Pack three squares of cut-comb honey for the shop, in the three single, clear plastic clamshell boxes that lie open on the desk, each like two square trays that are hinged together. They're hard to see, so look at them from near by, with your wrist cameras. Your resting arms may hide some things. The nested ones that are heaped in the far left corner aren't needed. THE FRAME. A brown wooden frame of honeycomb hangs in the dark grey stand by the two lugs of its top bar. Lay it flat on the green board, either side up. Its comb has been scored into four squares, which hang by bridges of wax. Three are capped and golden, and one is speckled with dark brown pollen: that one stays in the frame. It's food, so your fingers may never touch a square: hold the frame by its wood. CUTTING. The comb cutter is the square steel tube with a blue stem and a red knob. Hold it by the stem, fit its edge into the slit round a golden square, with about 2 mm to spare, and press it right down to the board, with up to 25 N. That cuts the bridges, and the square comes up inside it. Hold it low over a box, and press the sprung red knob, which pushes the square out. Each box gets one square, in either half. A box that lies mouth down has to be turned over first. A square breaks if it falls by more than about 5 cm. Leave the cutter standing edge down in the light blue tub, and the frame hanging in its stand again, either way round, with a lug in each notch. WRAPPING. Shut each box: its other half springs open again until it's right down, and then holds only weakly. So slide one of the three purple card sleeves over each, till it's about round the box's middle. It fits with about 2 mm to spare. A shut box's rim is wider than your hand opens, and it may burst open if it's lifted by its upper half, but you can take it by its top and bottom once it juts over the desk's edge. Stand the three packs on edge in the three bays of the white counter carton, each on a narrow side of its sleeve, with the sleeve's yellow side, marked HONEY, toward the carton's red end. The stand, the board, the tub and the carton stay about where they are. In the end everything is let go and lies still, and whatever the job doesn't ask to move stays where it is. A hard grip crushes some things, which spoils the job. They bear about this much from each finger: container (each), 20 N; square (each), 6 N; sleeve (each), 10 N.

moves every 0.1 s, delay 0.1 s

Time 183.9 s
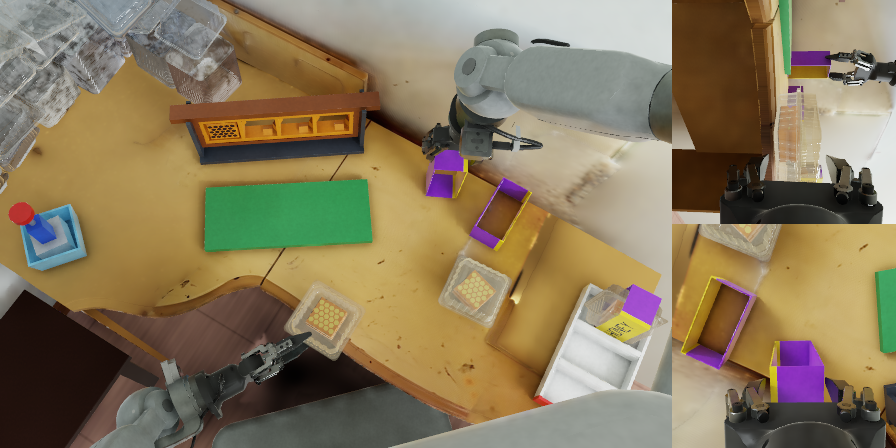C568 R546743384500599514400499509070e590605321 L487762308588500548499400502066e404696219

R499504501e494499502 L505500503e497497509
R499504501500499499500e494499502 L505501502
R501503501 L504501502
R500503501 L504501502
R500502500500500500495 L502501501501499500494
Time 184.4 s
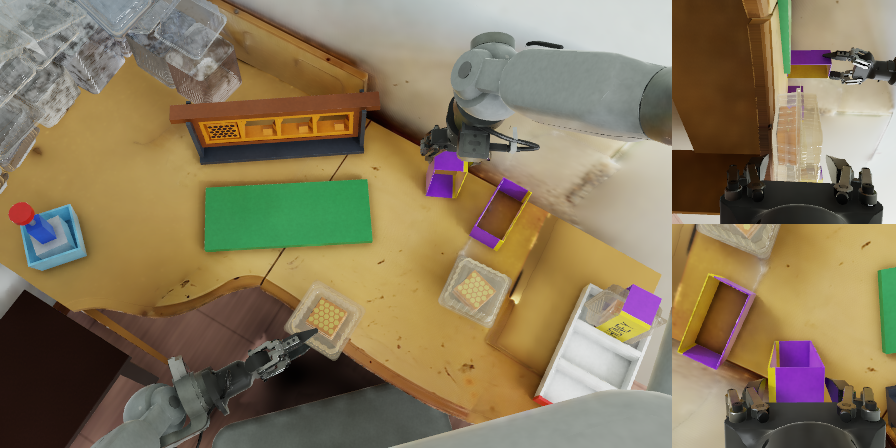C568 R546745384501599514400500509070e589606322 L489761310588500548499400502066e404696222

R499500500500500500495 L500501501501499500494
R499499500501499500495 L499501500500500500488
R499500500501499500495 L499501499499500500488
R499500499500500500495 L500501499499500500488
R500499500500500500495 L500501499500500500488
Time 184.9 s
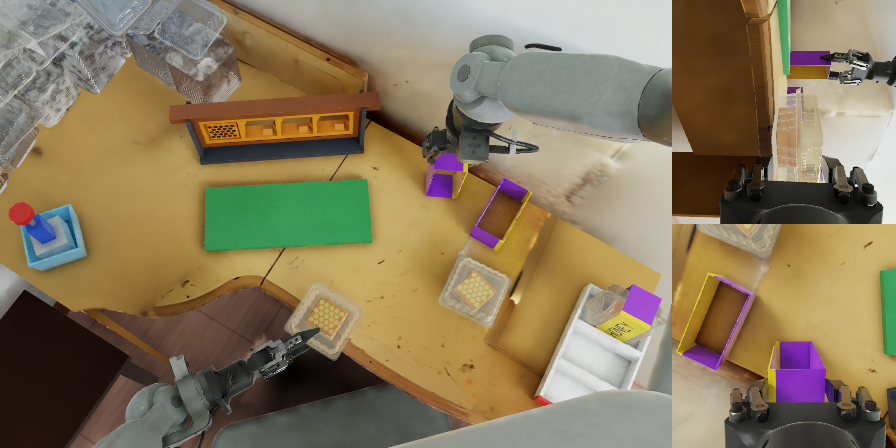C568 R546746384501599515400500508061e588606322 L490762310587500549499400502050e405696222

R500499500500500500495 L500500499500500500491
R500500500500500500495 L499500500500500500492
L500500500500500500494
L500500500500500500494
L500500500500500500504
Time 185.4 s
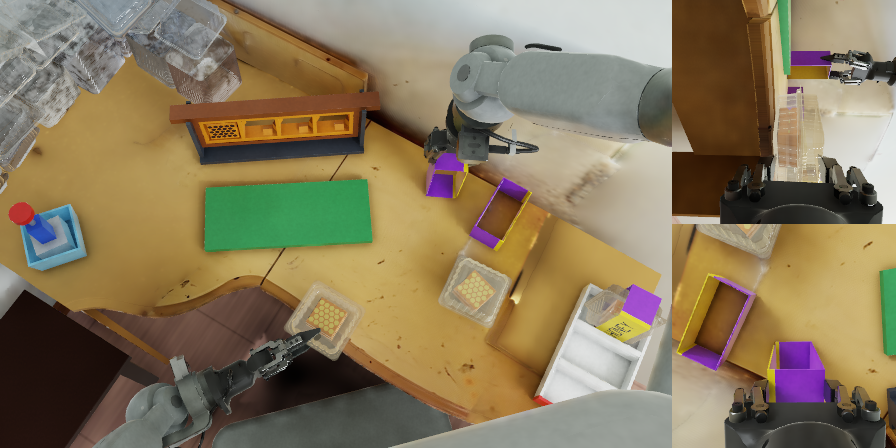C568 R546746384501599515400500508057e589606322 L490762310587500549499400502049e404696222

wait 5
R500495500 L500496500
R500490500 L500492500
R498478500 L501481500
R497470498500500502500 L502472501
R481473486503501510500 L504462506501498499500
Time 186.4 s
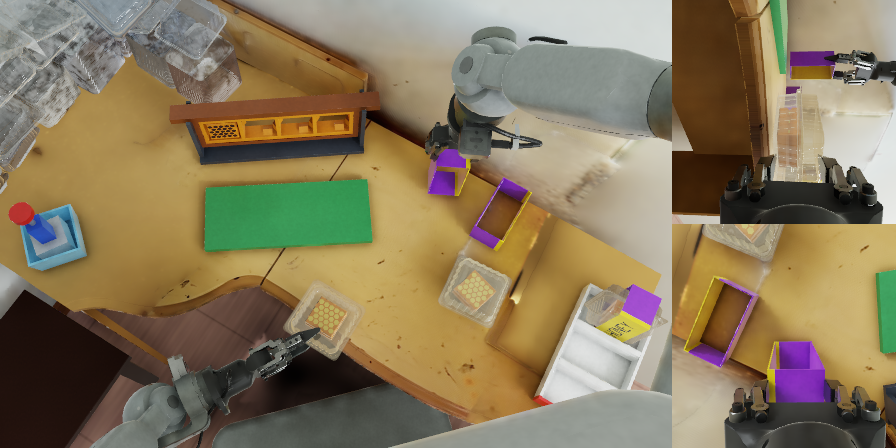C568 R546740384501599514400500508057e592604320 L490758310587501549500400502049e402694220

R467481472505503517500 L507458510502497499500
R468489467505504524500 L509456510502497499500e485487493
R475493473506504527500 L508456511502497499500e486487495
R484495478507506528500 L512461514502496499500
R485497478506506529500 L515466520502494499500
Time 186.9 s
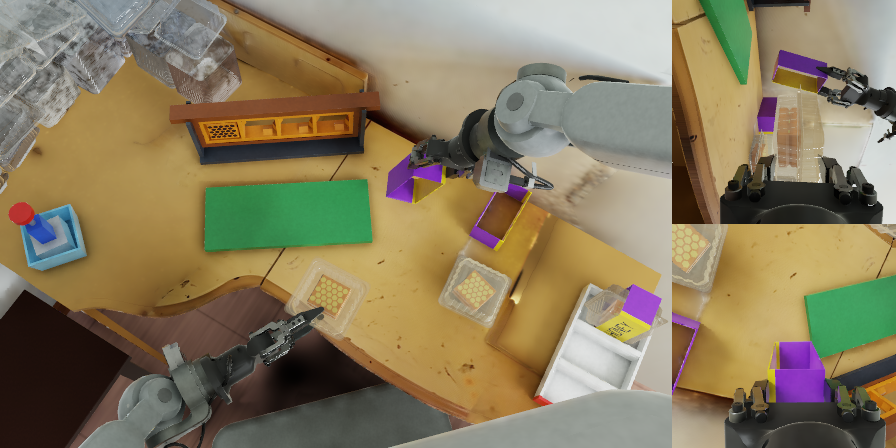C568 R531731373466591525408462511057e611604308 L492739315584501554500400501049e395688215

R488498481506506530500 L514473517500494499500
R490501481506506529500 L513477513499495499500
R493503482505506528500 L509484509500496499500
R493504482505505528500 L506488506
R495505485506505527500 L502495503
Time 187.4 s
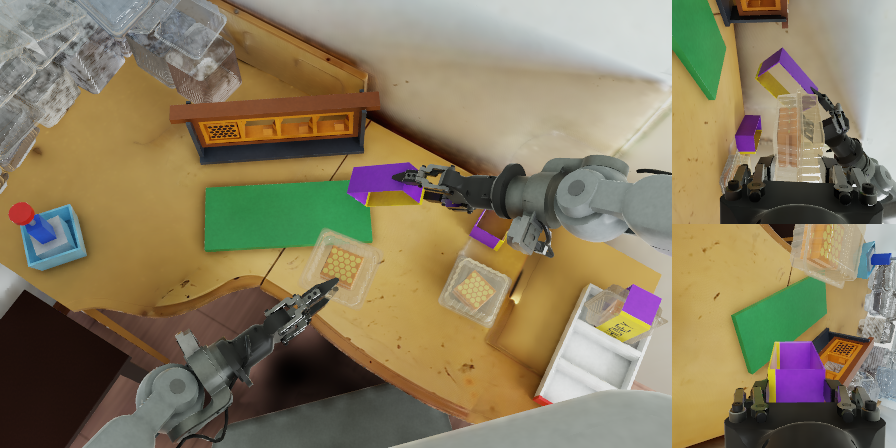C568 R523726366426555539443418509057e628620295 L498729322579500561499400501049e395689214

R495508483505505527500 L500497502
R492510482504504527500 L500497501
R490511481505504526500 L500497502
R487512478503502519500 L500498502
R485513473501501513500
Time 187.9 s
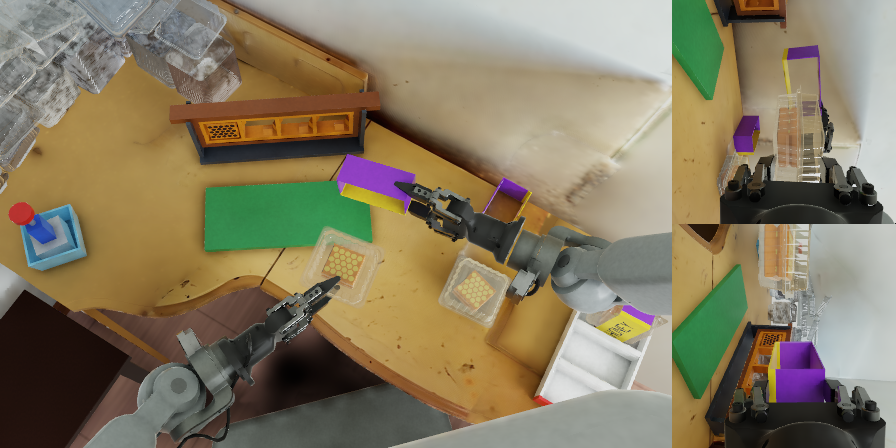C568 R521723360414508550491400501057e622637302 L498728322579500561499400501049e395689214

R488507476501501507500
R489507477
R493502485
R494500489
R497500494
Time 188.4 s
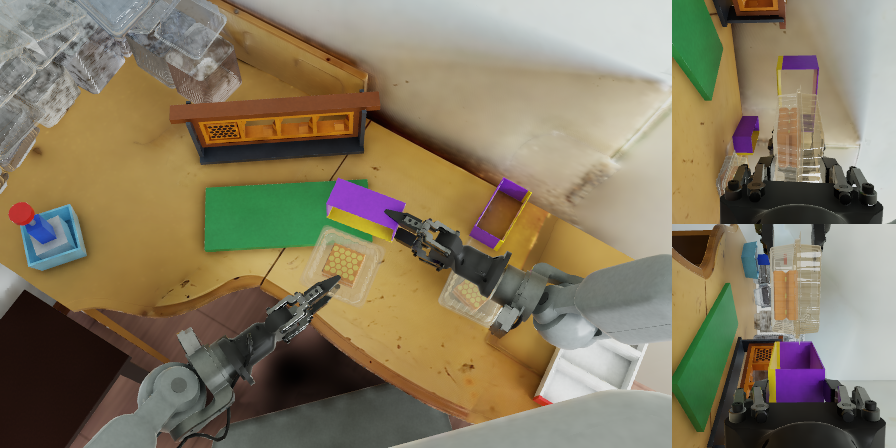C568 R517725351414500552500400500057e618645304 L498728322579500561499400501049e396689214

R498500496
R499500498
R499500498
R499501498
R499501498
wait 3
R500500497
R499500494
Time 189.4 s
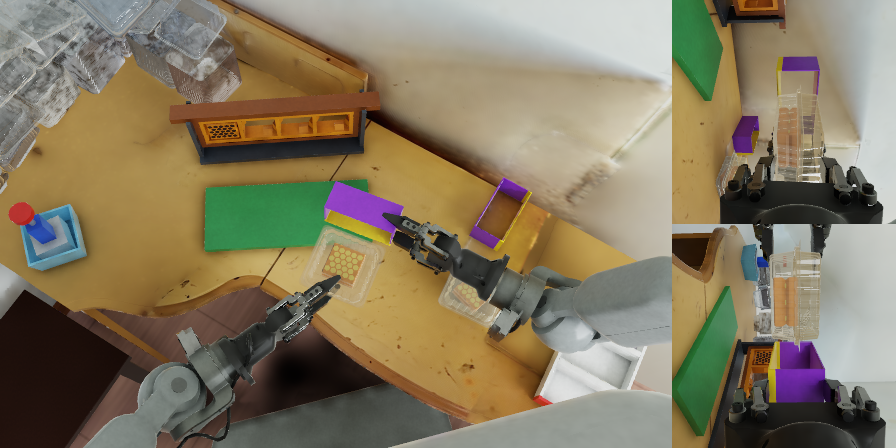C568 R516725350414500551500400500057e618645304 L498728323579500561499400501049e396689214

R499500492
R499501492
R500501495
R499500495
R499500494
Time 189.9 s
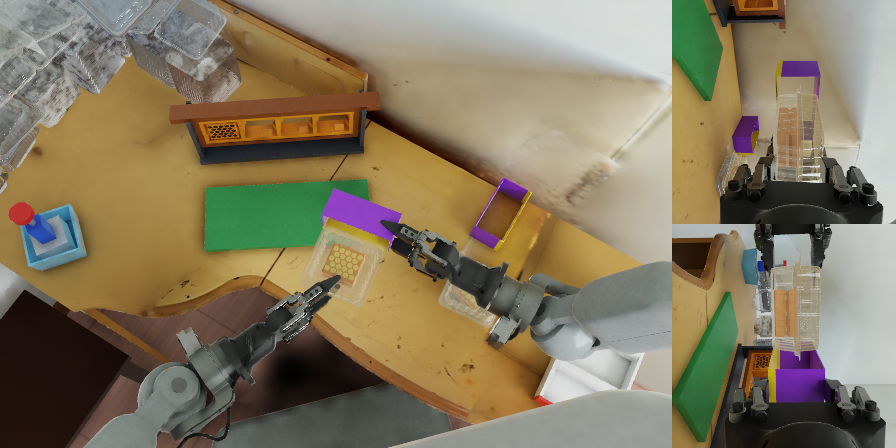C568 R515725347414500551500400500057e618646303 L498728323579500561499400501049e396689214

R499500494
R499501494
R498501494
R498501494e504504495
R498500494e504504494
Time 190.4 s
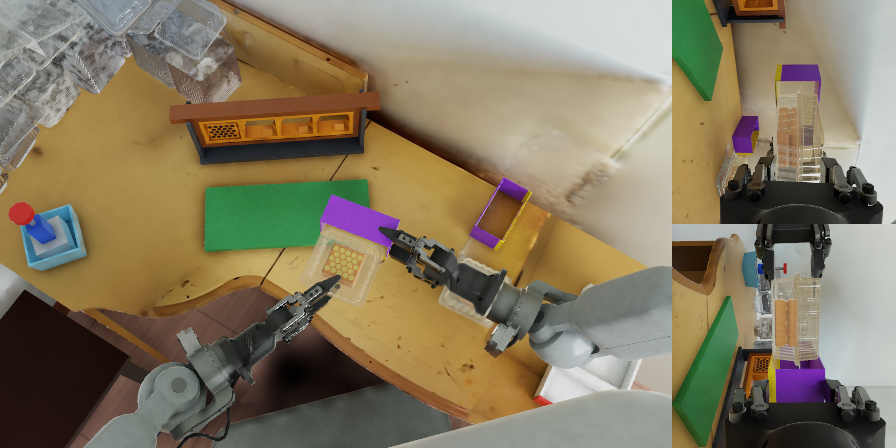C568 R514726344414500551500400500057e618646303 L498728323579500561499400501049e396689214

R499500495
R499500495
R498500494
R498500494
R498501495
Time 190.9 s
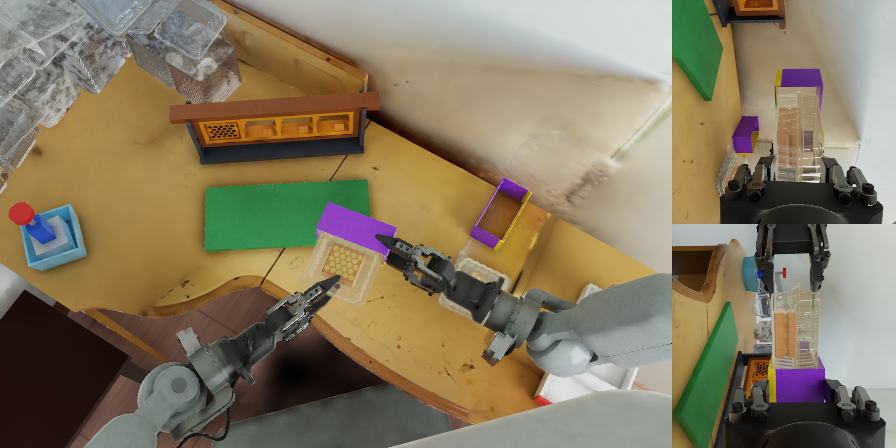C568 R513725341414500551500400500057e619647302 L498728323579500562499400501049e396689214

R498501494
R497501493
R497500494
R497500494
R497500493
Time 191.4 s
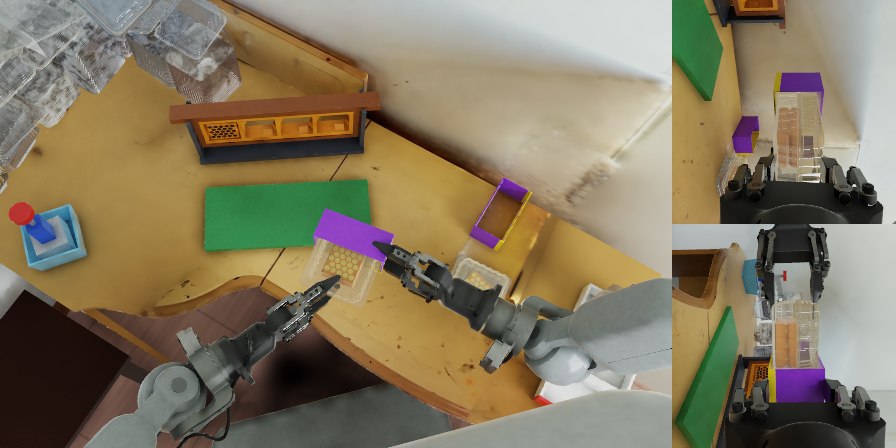C568 R512725338414500551500400500057e619648302 L498728323579500562499400501049e396689214

R497501493
R497501494
R497501493e503504496
R497500494e503504495
R499500495
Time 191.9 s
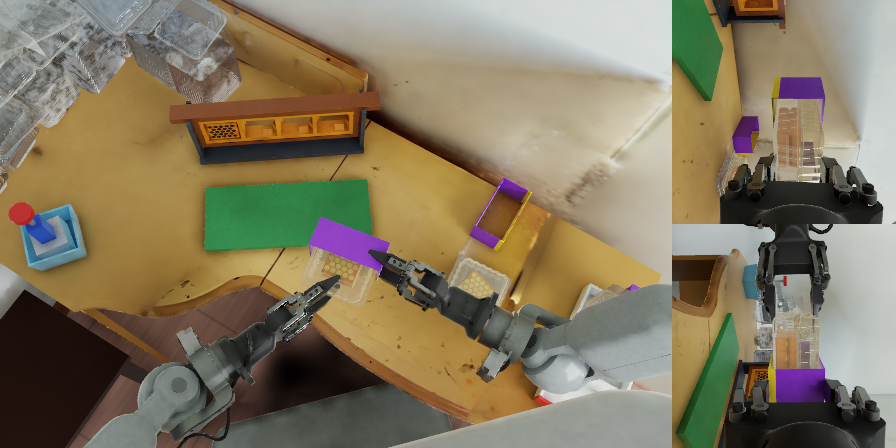C568 R510726335414500551500400500057e619649301 L498728323579500562499400501049e396689214

R499500494
R498501495
R498501495
R497500494
R497500494
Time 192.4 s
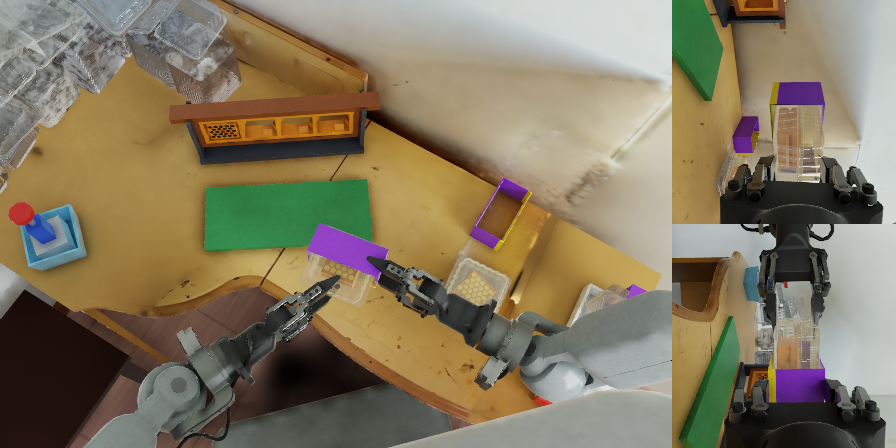C568 R510726332414500551500400500057e620650300 L498728323579500562499400501049e396689214

R497500493
R497500493
R497500494
R498500497
hold
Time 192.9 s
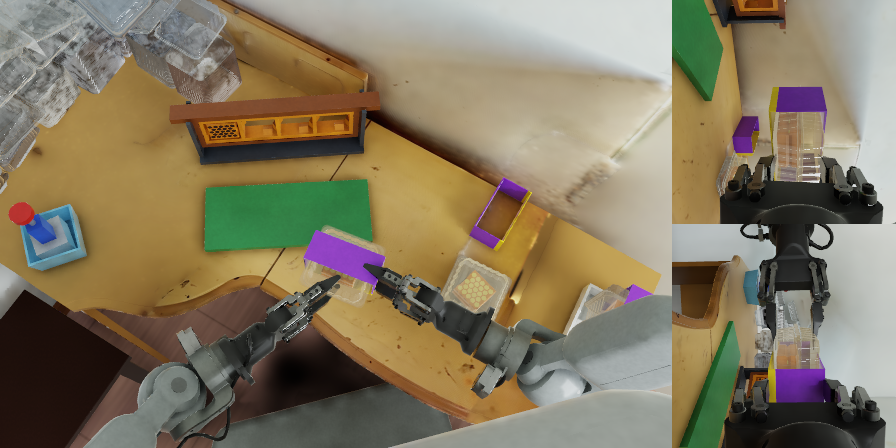C568 R508726329414500551500400500057e620651300 L498728323579500562499400501049e396689214

hold
hold
R500500499500499500515
R500500499501499500515
R501500501500500500510
hold
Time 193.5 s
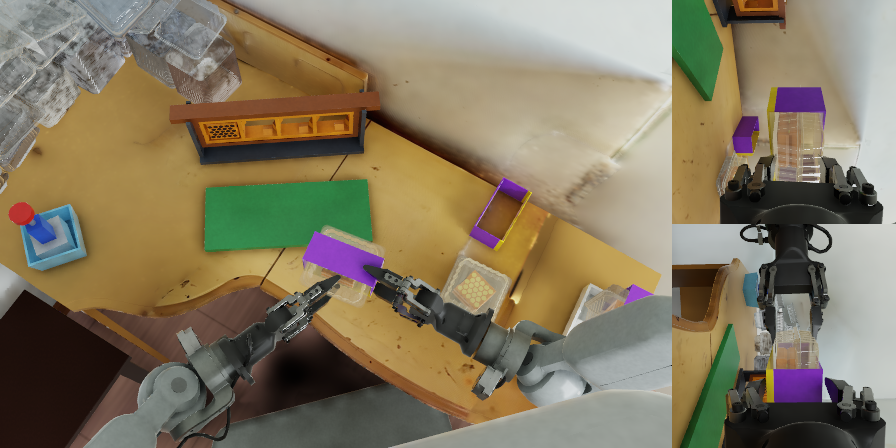C568 R508726329414500551500400500070e619650300 L498728323579500562499400501049e396689214

hold
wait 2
R500500500500492500500
R500500500501484500500
R503500505502483500500
R502499505502482500500
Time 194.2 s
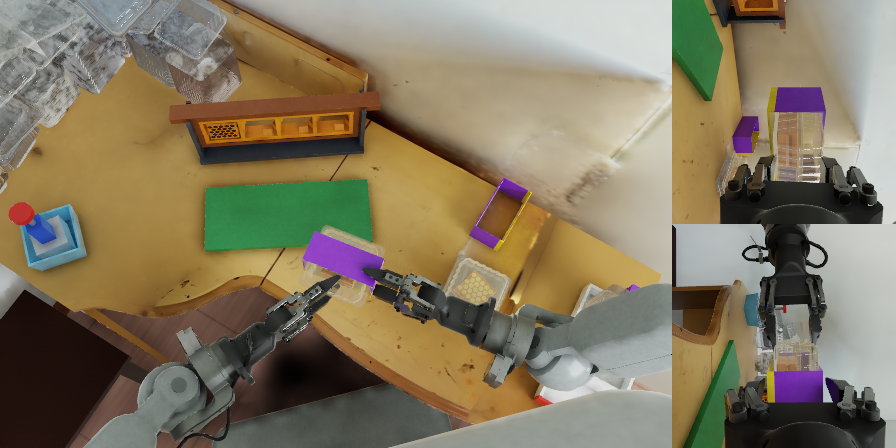C568 R508726328407499537501400501071e619648302 L498728323579500562499400501049e396689214

R500499503502481500500
R500499505502482500500
R500500504502482500500
R500501502502481500500
R499501502502489499495
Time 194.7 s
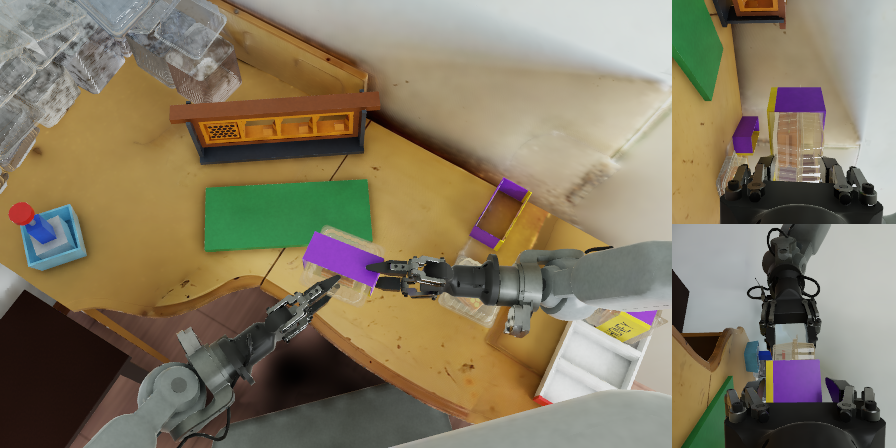C568 R509725328400498504502400501071e614645308 L498728323579500562499400501049e396689214

R498501503501497499495e499502500
R499501499500499500495e503503497
R500501499500500500495
R501502499500500500495
R501501499500500500495
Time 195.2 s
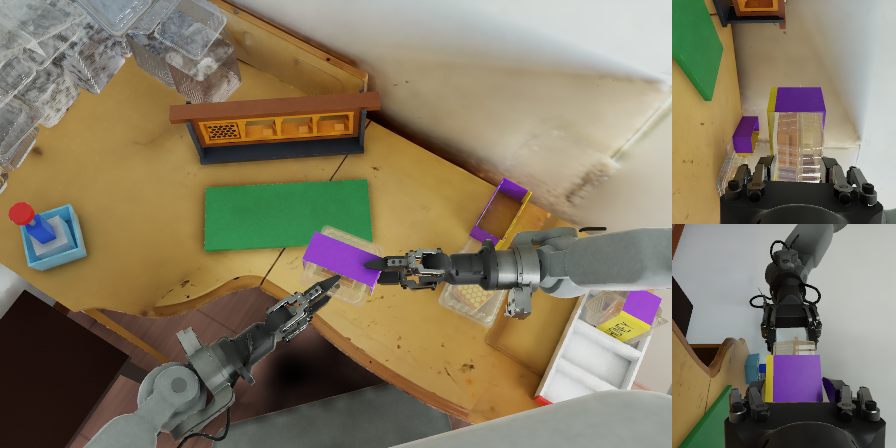C568 R508725329400498498502400500064e611645309 L498728323579500562499400501049e396689214

R500501499500500500495
R500500499500500500495
R500500499500500500495
hold
hold
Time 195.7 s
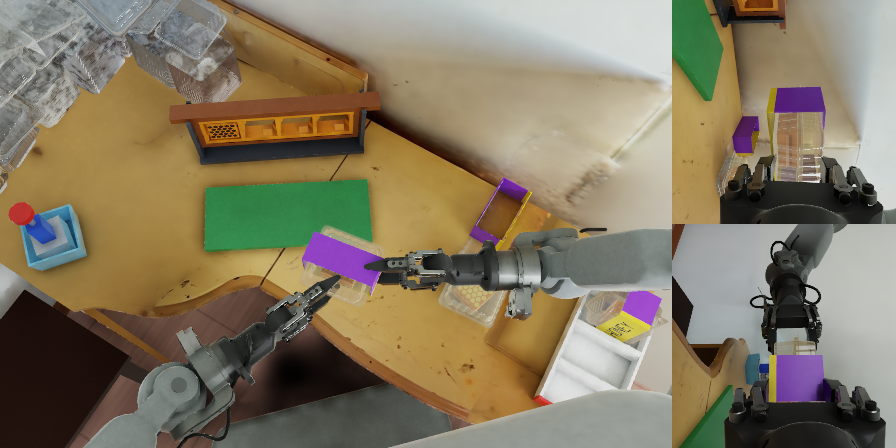C568 R508726329400498498502400500058e612646309 L498728323579500562499400501049e396689214

hold
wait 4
L500500500499500500520
L500500500499500500520
L500499499500500500514
hold
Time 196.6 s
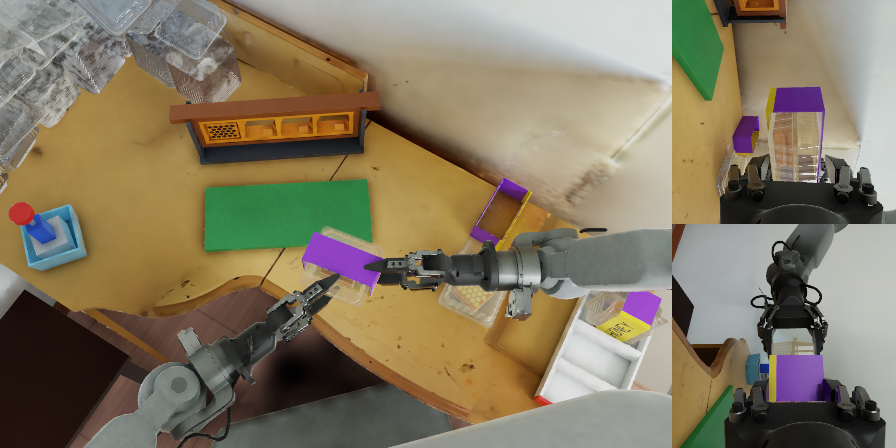C568 R508726329400499498501400500058e612646309 L498728323579500562499400502066e395689214

hold
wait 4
L496500498
L492500495
L483500488
L477500482
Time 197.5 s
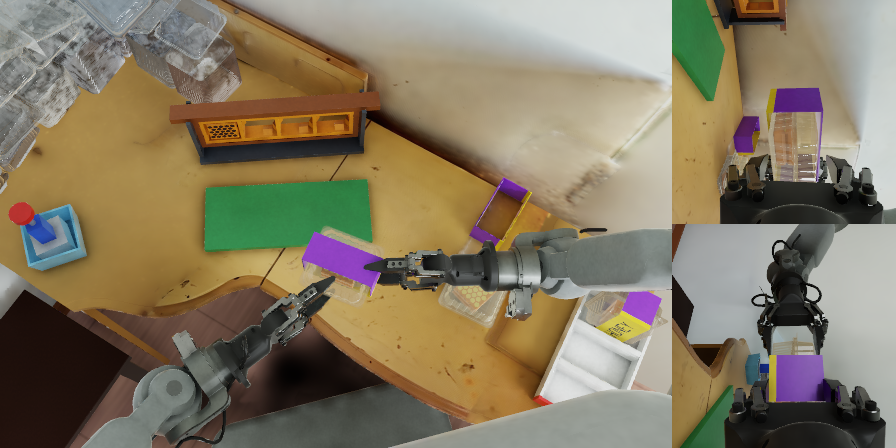C568 R508726329400499498501400500058e612645309 L496728321579500562499400501067e394688213

R504499499499502497500e514496489 L476514480500500500505
R509499498498505495500e523489483 L478525480500501500505
R522495497494511490500 L479542480499503500500
R530494495491516484500 L480554480498504501500
R536487494488519483500 L482557483498505501500e515516507
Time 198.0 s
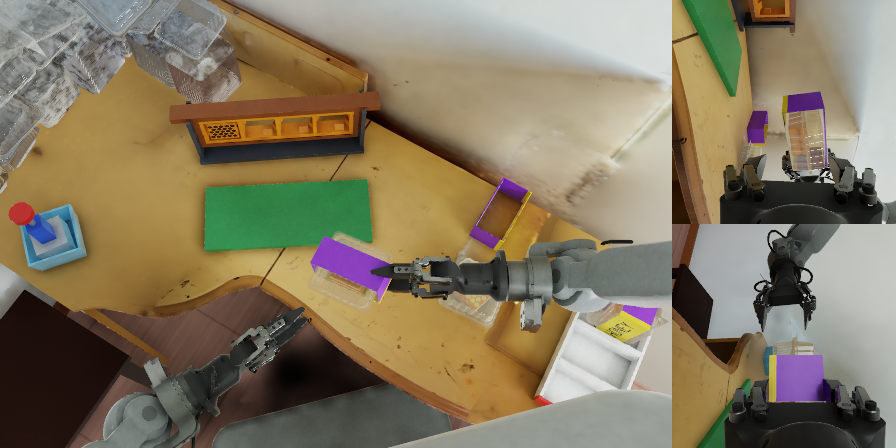C568 R515727326402516510485402508058e625638294 L484741309581499559498400501071e393686210

R537485494487521484500 L483552485499507501500e516517513
R537483495486521485500 L484543490499506501500
R536483495485522486500 L486535493499505501500
R537481497486522488500 L492524495499504501500
R537483496485522489500 L494516497
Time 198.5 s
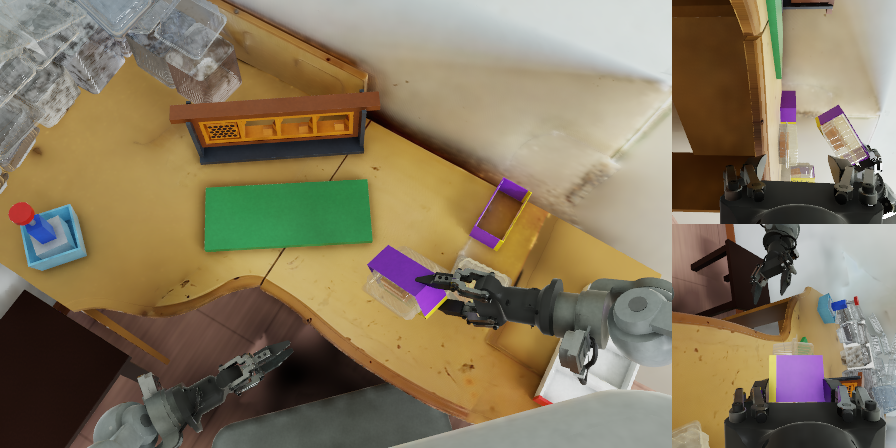C568 R531726322419550530464416540058e645628256 L478759303586499550498400501071e398691215

R538486494484522491500 L497507499
R538489490483521492500 L500503499
R540493489482521492500 Le496496508
R539493489482520493500 Le495496509
R540495488481520495500
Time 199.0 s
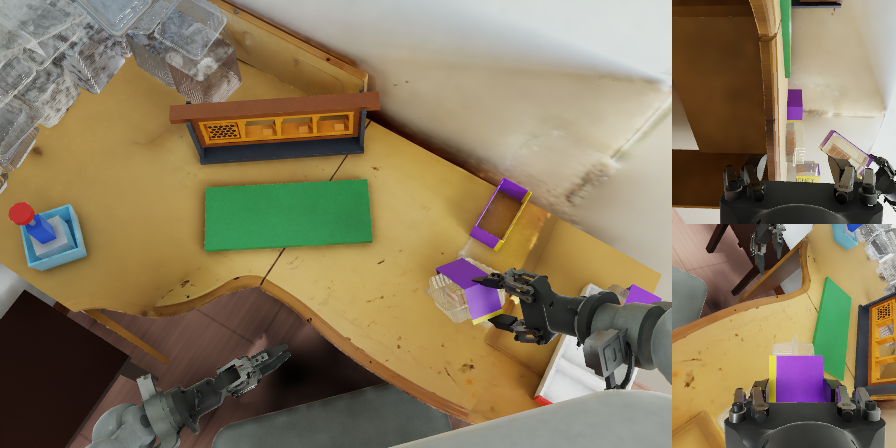C568 R552722319444574537473442577058e644626224 L477762303587500550499400502071e399692218

R541496489481521496500
R542497489482521497500
R541498488483520499500
R544500488486520501500
R548502488488520501500 Le497496507
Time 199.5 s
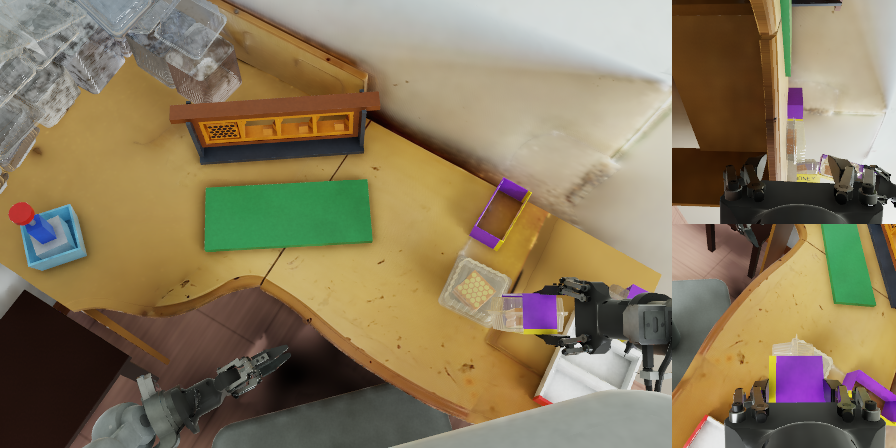C568 R573722313460588527504473596058e641623213 L477762303587500549499400502071e398691218

R551504486489520501500 Le496496508
R551504486490519502500
R552505486492520502500
R552506486493520502500
R543511486494516503500
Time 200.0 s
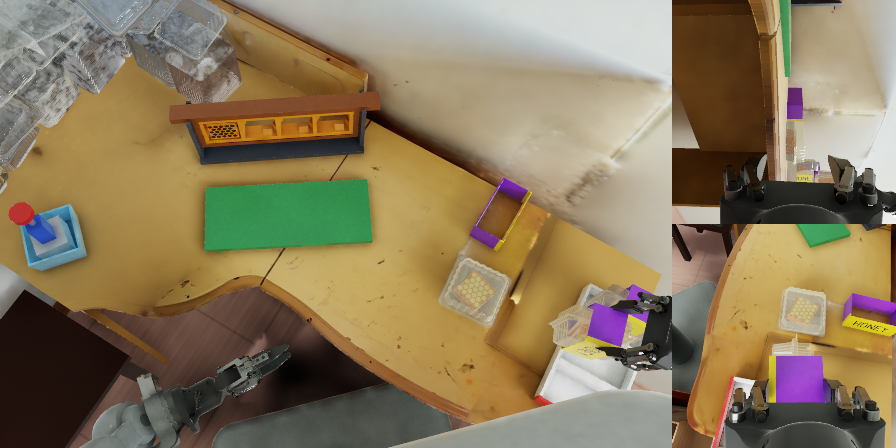C568 R598724306465591524537490592058e637620204 L477761303587500549499400502071e397690220

R535515489495512502500e497494496
R518519493497507501500e502496503
R507520496
R499515497 Le497497506
R500510499 Le497497507
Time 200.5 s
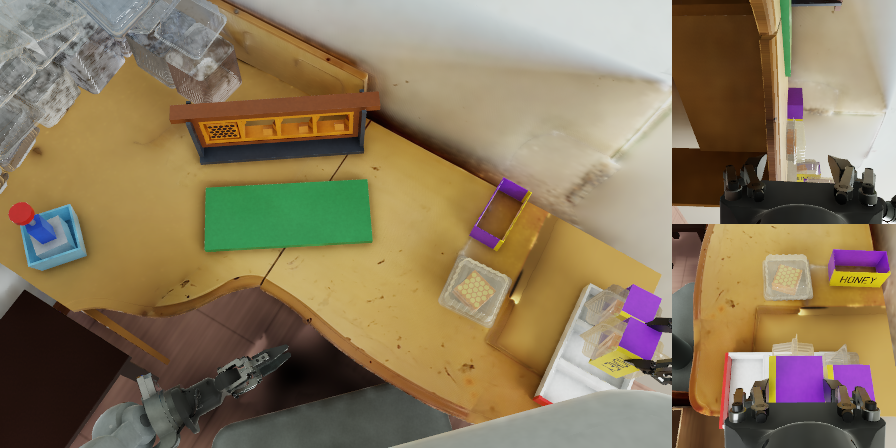C568 R609732303467591524551496586058e636619202 L477762303587500549499400502071e397690220

R499505501
R500502501
hold
hold
hold
hold
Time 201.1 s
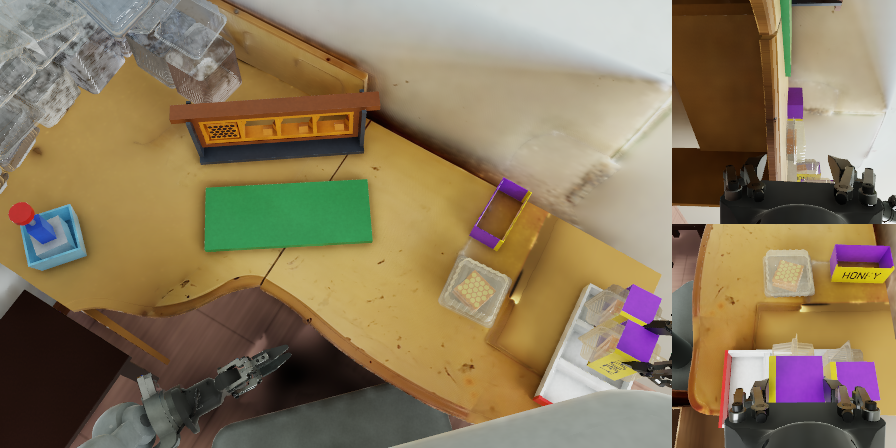C568 R609734303467591524551496586058e636619203 L477762303587500549499400502071e396689222

hold
hold
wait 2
R498503500
R498505500500499502500
R498507500
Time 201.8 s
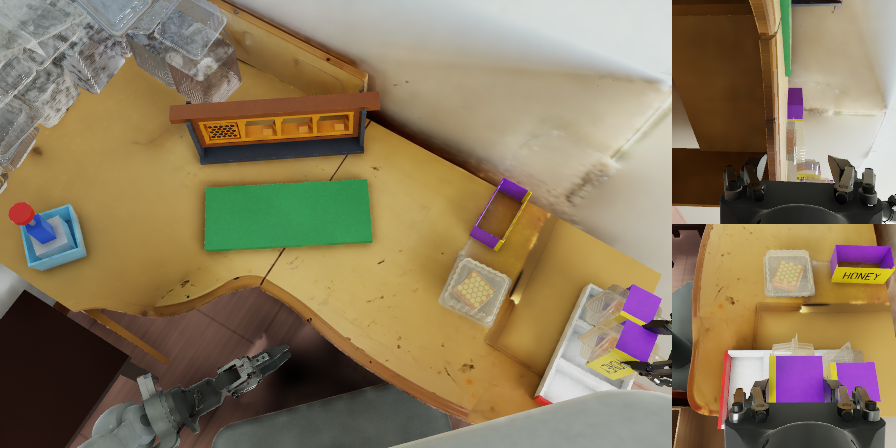C568 R609735303466591523550497586058e637619203 L477762303587500549499400502071e396689222

R500508500
R499506500
R500505500
R500506501
R500506501
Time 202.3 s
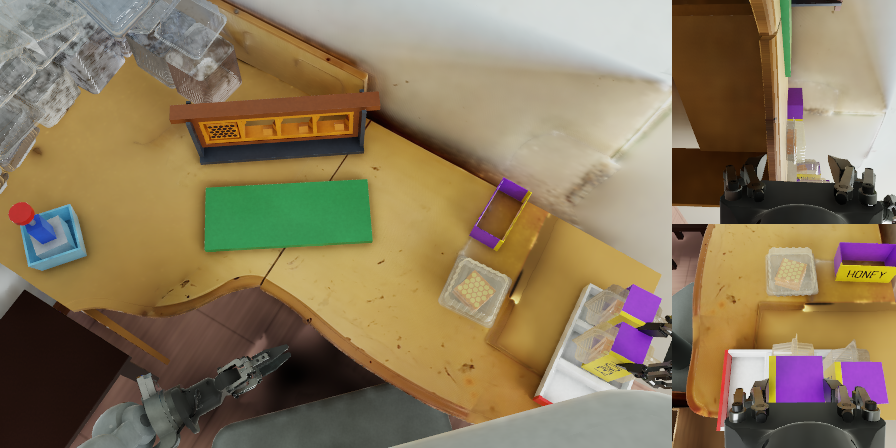C568 R609738302465591523550497586058e637620205 L477762303587500549499400502071e396689222

R500506501
R500507500
R500506500
R500506500
R500506501
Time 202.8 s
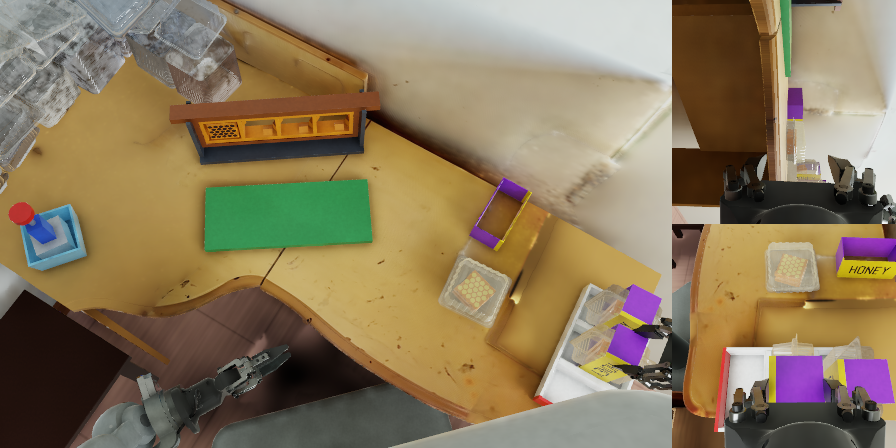C568 R609741302465591523550497586058e638621206 L477762303587500549499400502071e396689222

R500505501
R500506501
R501507500
R500506500
R500503501
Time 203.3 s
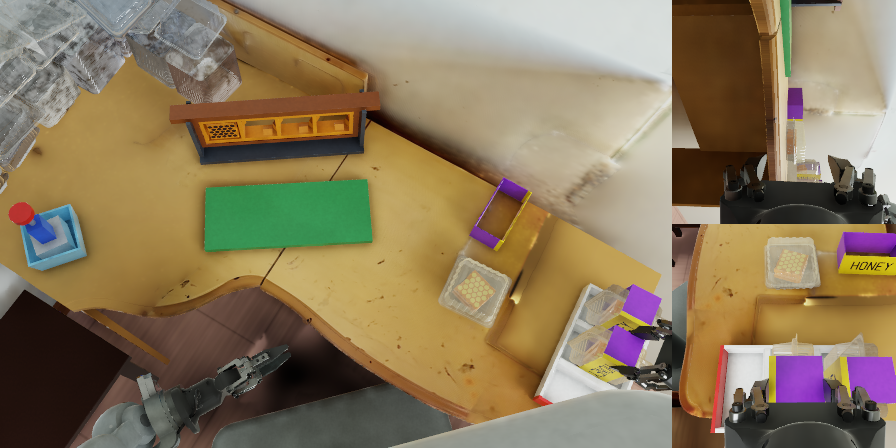C568 R609744302465591523550497586058e639622208 L477762303587500549499400502071e396689222

hold
R500500500
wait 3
R500500500500500500509
R500500500500500500509
R500500499500500500507
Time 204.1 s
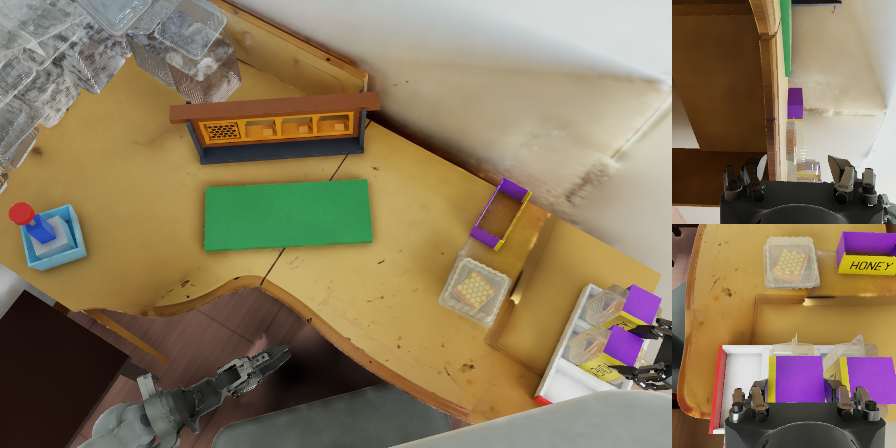C568 R609744303465591523550497586062e639622208 L477762303587500549499400502071e396689222

hold
hold
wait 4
R501496499
R502493498
R506484496
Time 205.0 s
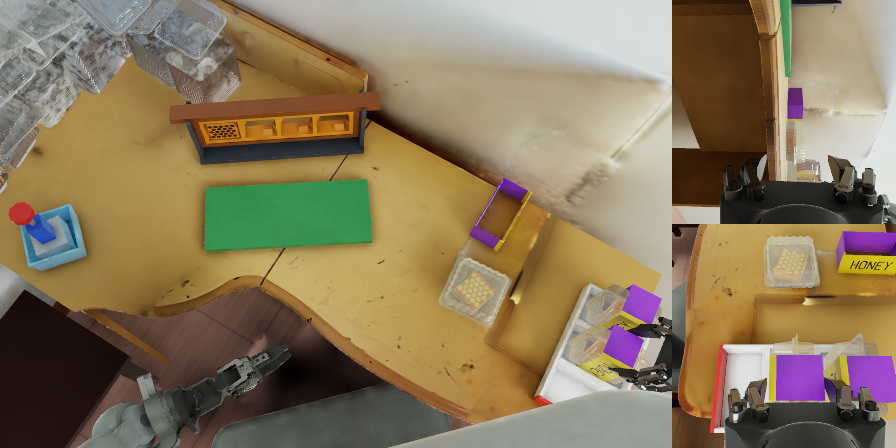C568 R609743302465591523550497586066e639622207 L477762303587500549499400502071e396689222

R509477494
R509473496500500500523
R507473497500500500523
R483483512501500502515
R460493526502500504500
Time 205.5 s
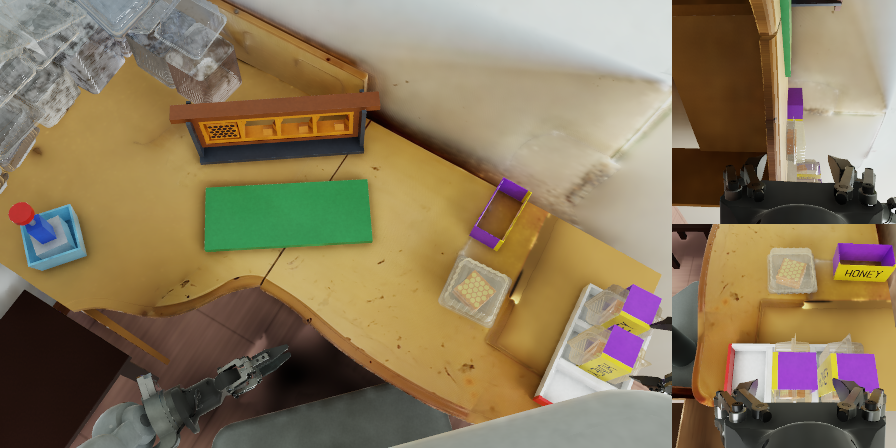C568 R611732302465591523551498586089e637620205 L477762303587500549499400502071e396689222

R445500534503497506500
R444504535503497506500e518512539
R445510535502497505500e519511547
R445515532501497505500
R447519530502497505500
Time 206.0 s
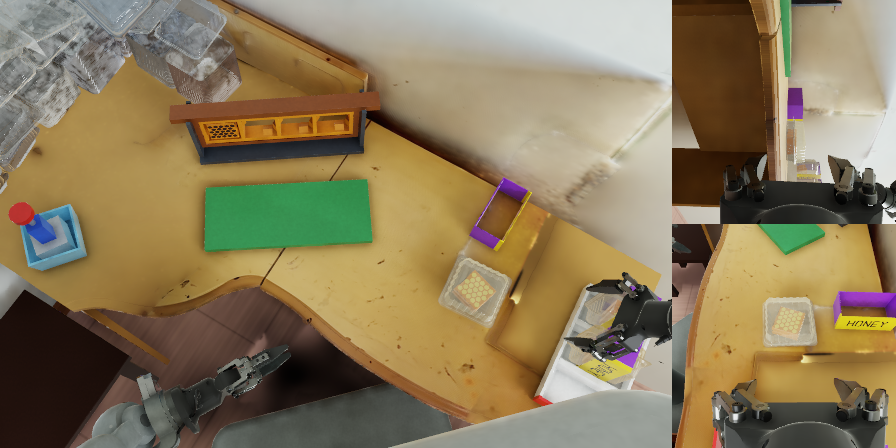C568 R587735317457587526550498587089e642624218 L477762303587500549499400502071e396689222

R451521528502497504500
R460520523501497504500
R467516519501497503500
R480511513
R486507507
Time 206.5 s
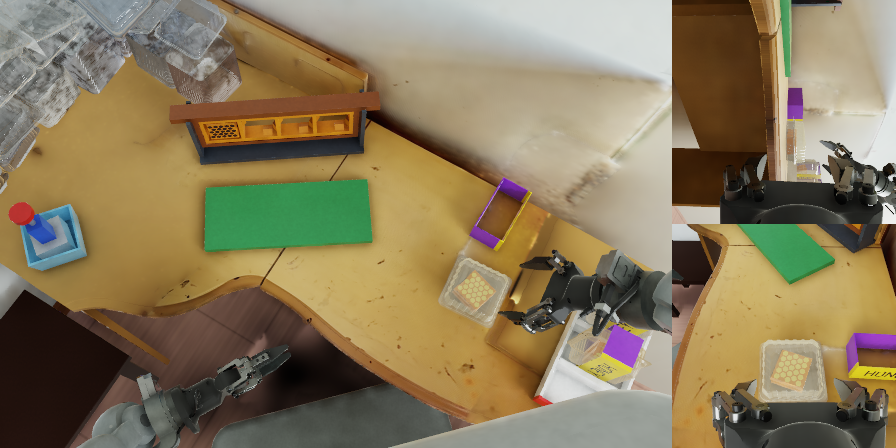C568 R568744328451583527548499588089e646629242 L477762303587500549499400502071e396689222

R493503504
R497501502
R499499502
R500499502
R500499502
hold
R494510504500500501500
R490518507
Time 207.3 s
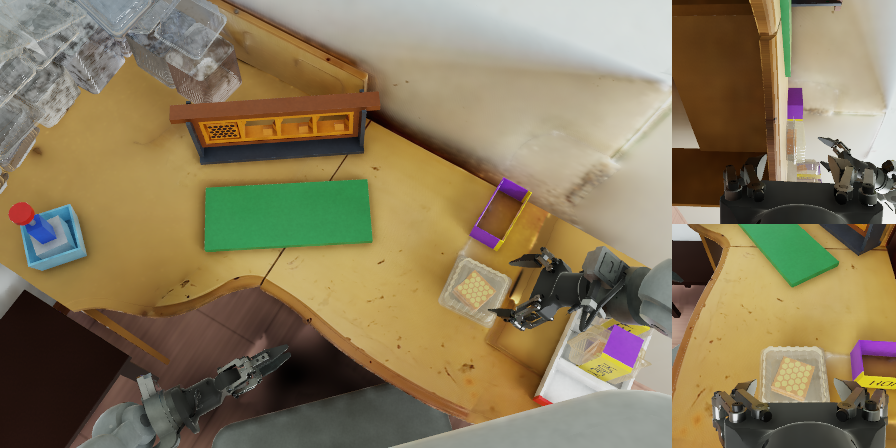C568 R565746330451583527547499588089e646629248 L477762303587500549499400502071e396689222

R491517503
R492514502
R493513503500499501500
R494512501
R497510499
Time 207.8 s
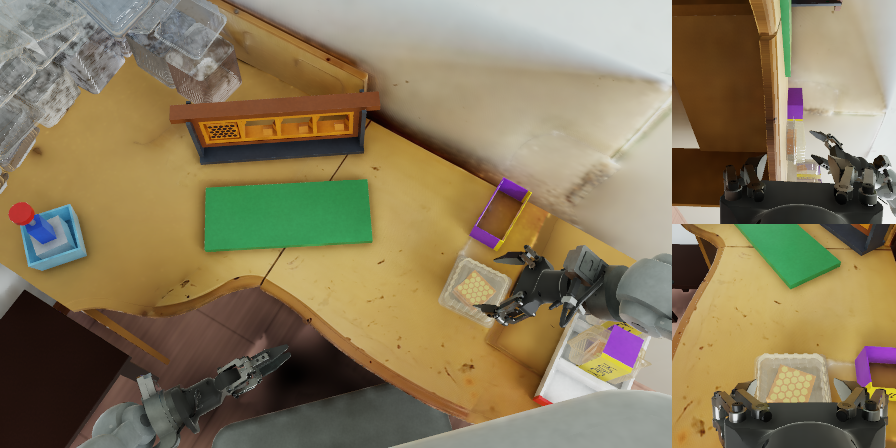C568 R560753333449582528547499588089e644628260 L477762303587500549499400502071e396689222

R497508499
R497508500
R497509500
R497508499
R498508499
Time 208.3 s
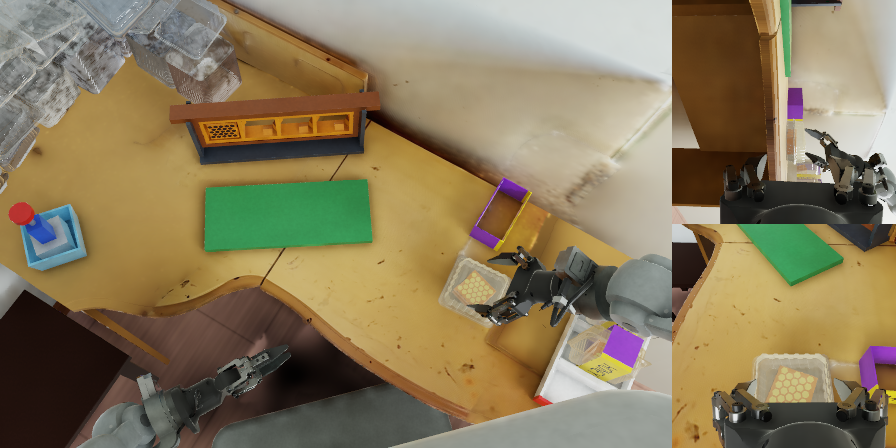C568 R559756333449582527547499588089e643628266 L477762303587500549499400502071e396689222

R499505499499500500495
R500503498499500500495
R500502498500500500495
R500502498500500500495
R501501498499500499495
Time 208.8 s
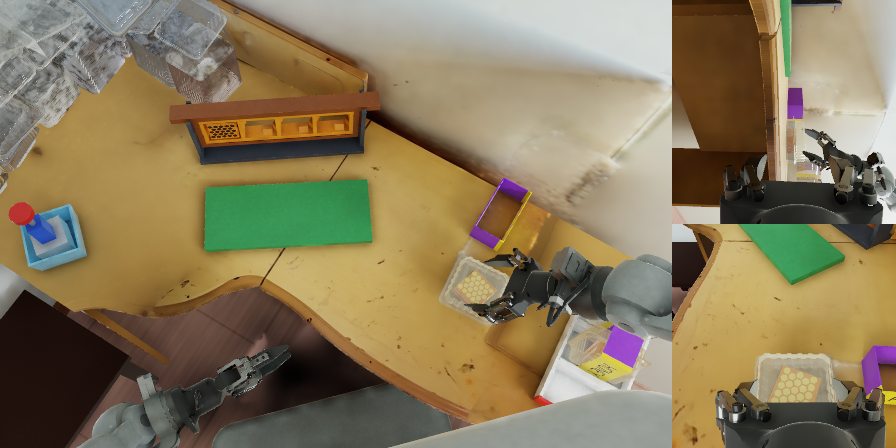C568 R558758334449582527547500588084e642628269 L477762303587500549499400502071e396689222

R501501498499499499495
R500501499500500500495
R500501499500500500495
R501501499500500500508
hold
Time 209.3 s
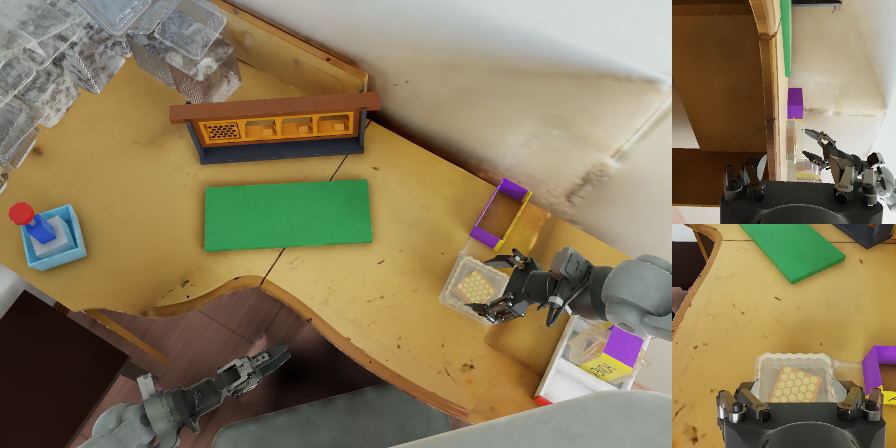C568 R558758333449582527547500588083e642628269 L477762303587500549499400502071e396689222

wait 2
R498499499
R495497498
R481498496
R468498495
R459498492499500501500
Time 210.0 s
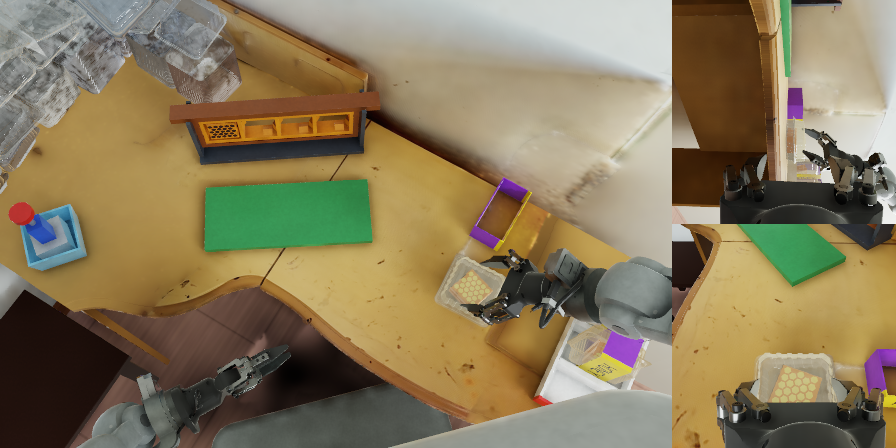C568 R555757333450582528548499588083e641628272 L477762303587500549499400502071e396689222

R457498491
R456498491
R456498491500499500500
R456498491
R456498489500499501500
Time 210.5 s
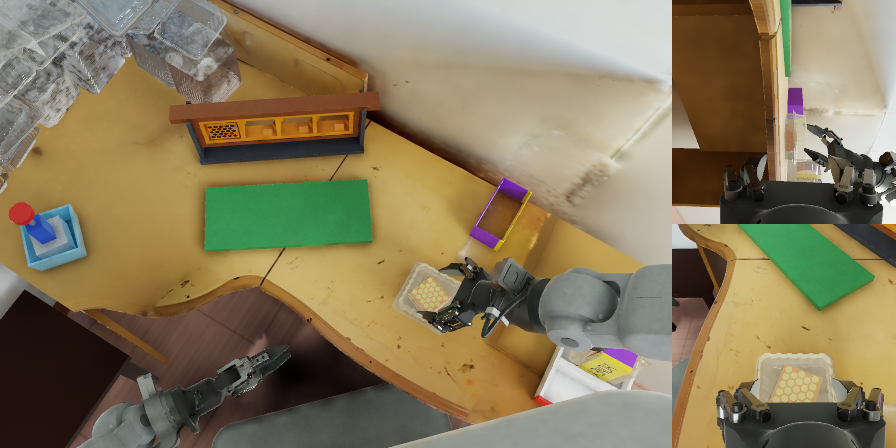C568 R536757330451582529550499587083e633629287 L477762303587500549499400502071e396689222

R456498490500500501500
R456498490
R455498489
R455498490499500501500
R456498490
